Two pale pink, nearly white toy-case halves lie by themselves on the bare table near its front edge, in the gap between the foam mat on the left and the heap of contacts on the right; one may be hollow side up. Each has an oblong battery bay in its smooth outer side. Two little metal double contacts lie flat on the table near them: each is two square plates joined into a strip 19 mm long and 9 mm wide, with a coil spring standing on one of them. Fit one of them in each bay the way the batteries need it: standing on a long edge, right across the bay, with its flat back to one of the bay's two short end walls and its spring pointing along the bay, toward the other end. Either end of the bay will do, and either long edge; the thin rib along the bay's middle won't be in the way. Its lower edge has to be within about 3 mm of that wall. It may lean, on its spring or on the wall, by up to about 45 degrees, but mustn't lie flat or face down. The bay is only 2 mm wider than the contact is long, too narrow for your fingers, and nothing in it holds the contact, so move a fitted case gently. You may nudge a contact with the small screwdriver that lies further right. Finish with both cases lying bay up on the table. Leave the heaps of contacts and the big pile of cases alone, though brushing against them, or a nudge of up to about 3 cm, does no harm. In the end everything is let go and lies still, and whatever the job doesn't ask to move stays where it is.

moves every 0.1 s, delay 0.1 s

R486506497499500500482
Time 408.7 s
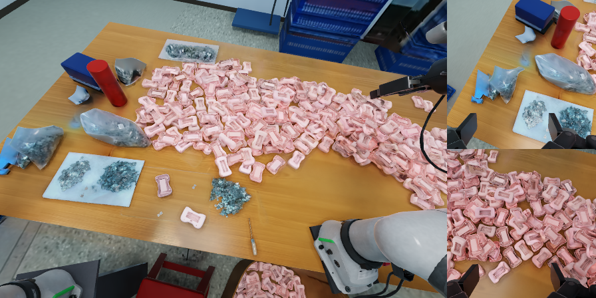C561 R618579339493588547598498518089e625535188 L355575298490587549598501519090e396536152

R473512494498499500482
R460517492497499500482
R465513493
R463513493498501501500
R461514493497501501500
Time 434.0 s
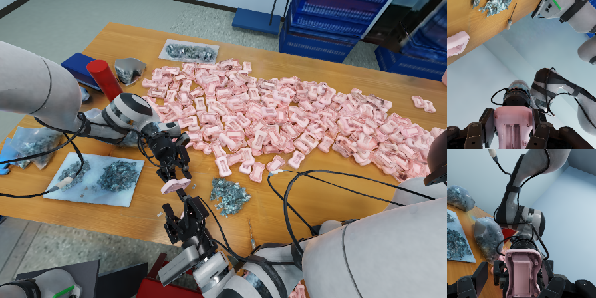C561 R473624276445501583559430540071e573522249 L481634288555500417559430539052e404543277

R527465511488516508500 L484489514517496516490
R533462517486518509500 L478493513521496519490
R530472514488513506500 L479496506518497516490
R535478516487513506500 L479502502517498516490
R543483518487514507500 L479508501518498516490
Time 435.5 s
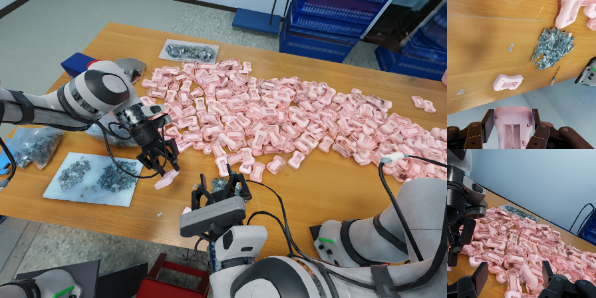C561 R505607294489532594591465522071e604509244 L468641299548565441586453518052e401520253

R544490514489512507500 L481511505516498514490
R547490515487513507500 L480512506518498516490
R541493512489511506500 L483509505515499513490
R543491514488511506500 L483510504516499514490
R546491514487512506500 L482512506517498515490
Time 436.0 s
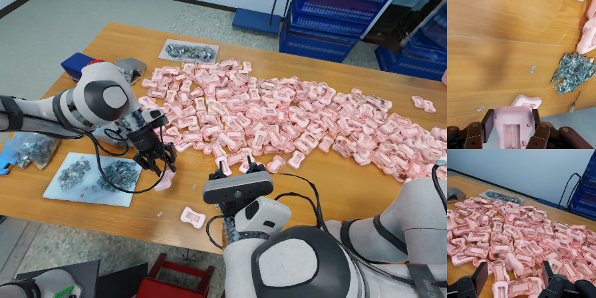C561 R517605299500542591596476511071e616508241 L464647301539579453592464515052e401517247

R539493511488510505500 L484510506515498513490
R542491512487510506500 L485511505516498513490
R545492513486511507500 L485513506517498515490
R539494510488509505500 L487509505515499512490
R541493511487510506500 L489510504516499513490
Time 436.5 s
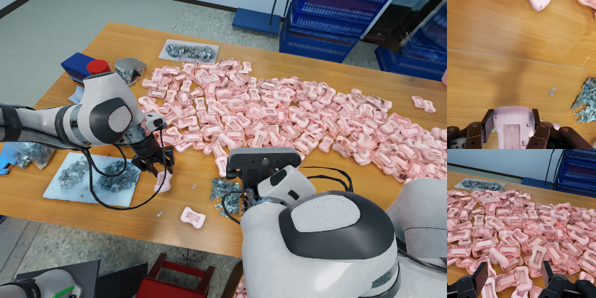C561 R530602306510554583599486497071e628509239 L459655303525592469597478514052e402515243

R544494511486511507500 L489513505517499514490
R537495508488509506500 L491509505515499512490
R539495510487509507500 L494509503514499510490
R542495510485510507500 L495511504513500510490
R536497507487508506500 L495508505511500508490
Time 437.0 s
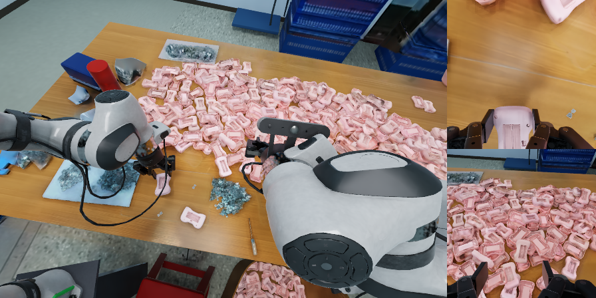C561 R544600312519567572598493481071e640511236 L456663304510599487599492515052e404515241

R538496508486509507500 L497507505510500507490
R541496508486510508500 L498508507509500507490
R535497505488508507500 L498506508508501505490
R539496507487509507500 L500506508507501504490
R542496507485511508500 L500506508506501504490
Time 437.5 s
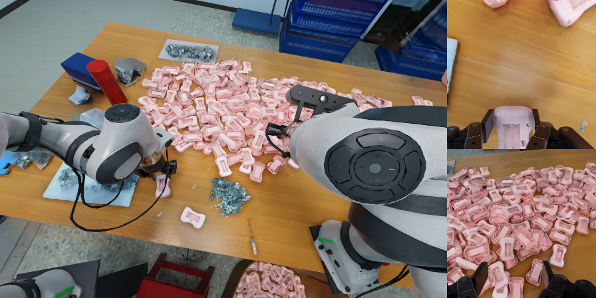C561 R556598318522578559594499466071e649514234 L455666303502600495599499516052e406515241

R535497504487509507500 L499504508505501503490
R537496505486510508500 L500502507504502502490
R539496505486511508500 L500500507504502501490
R532496503487508507500 L500499508504502501490
R533494504487508507500 L500499507504502501490
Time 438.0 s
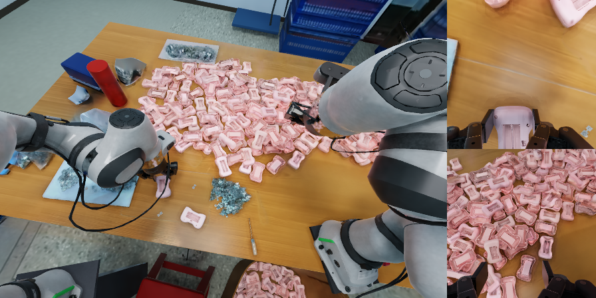C561 R569597323523586545588501452071e654517231 L455667304500600497599500517052e407516241

R530493504487508507500 L501499507503502501490
R529492503487508507500 L501499505
R519493501490505506500 L501499504
R516493499491504505500 L501499503
R513494497492503505500 L500500502
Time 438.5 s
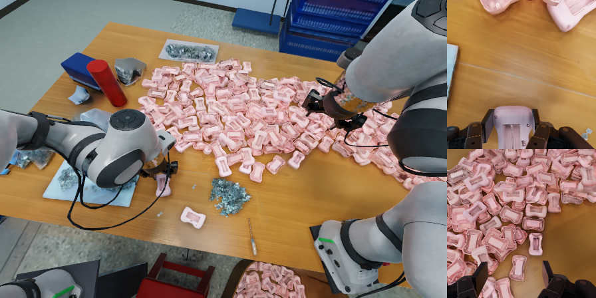C561 R580596328522592532580502441071e657519229 L455667305499600499599501515052e407516241

R513495497492502505500
R512495497492502505500
R510494496493501504500
R509494495493501504500
R507494495493500504500
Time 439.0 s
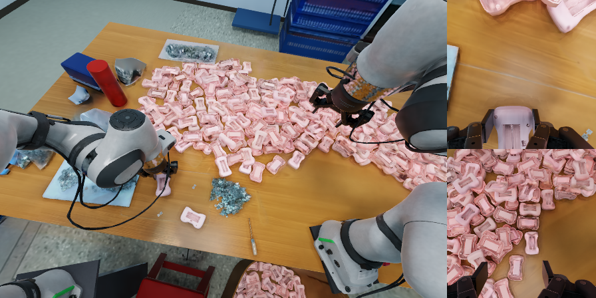C561 R585596330520595525576501435071e657519229 L455667305499600499599501515052e407516241

R507494495493500504500
R506495495494500504500
R503495494495499503500
R501496493496498502500
R499496492496497502500
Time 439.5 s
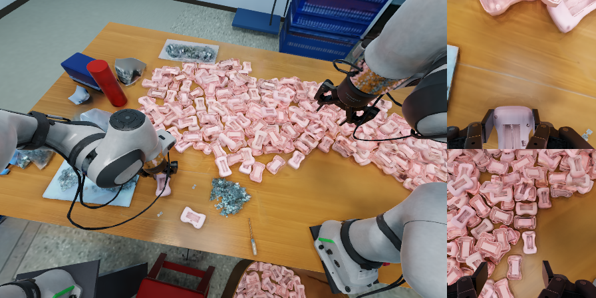C561 R588596331519596522574501432071e658520229 L455667305499600499599501515052e407516241

R499496492496497502500
R498496492496497502500
R498496492496497502500
R499496493497497502500
R500497495
R501499497
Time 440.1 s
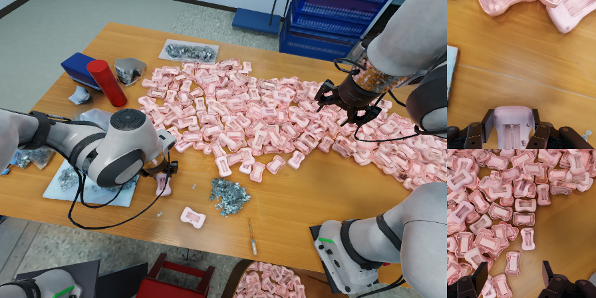C561 R587595329517597519575500434071e658520228 L455667305499600500599501515052e408516241

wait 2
R500502499
R500502499
R500502499
R500502499
R500502499
R500502499
R500502500
hold
